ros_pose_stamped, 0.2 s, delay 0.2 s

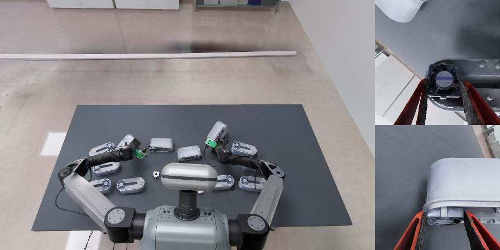R 578 -173 81, 76 14 -64, 62 -46 63, 38. L 507 349 126, 65 10 -76, -63 62 -46, 38. Camera -129 7 1303, 57 1 -82, 5 -100 2
right_pose: {position: {x: 0.5781, y: -0.1730, z: 0.0811}, orientation: {x: 0.760, y: 0.491, z: 0.393, w: 0.163}}
right_gripper: {position: 0.0382}
left_pose: {position: {x: 0.5072, y: 0.3487, z: 0.1265}, orientation: {x: -0.422, y: 0.837, z: -0.110, w: 0.331}}
left_gripper: {position: 0.0385}

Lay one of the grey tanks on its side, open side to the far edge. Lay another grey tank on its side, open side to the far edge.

right_pose: {position: {x: 0.5808, y: -0.1590, z: 0.0738}, orientation: {x: 0.814, y: 0.366, z: 0.440, w: 0.101}}
right_gripper: {position: 0.0000}
left_pose: {position: {x: 0.5085, y: 0.3339, z: 0.1066}, orientation: {x: -0.287, y: 0.897, z: -0.048, w: 0.333}}
left_gripper: {position: 0.0000}
